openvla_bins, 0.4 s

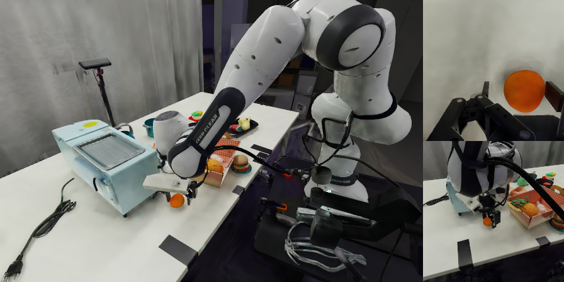R -119 221 732, 2 85 52, -98 -9 18, 75. Camera 598, 0 -85 -52

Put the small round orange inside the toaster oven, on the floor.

128 128 128 128 128 127 216
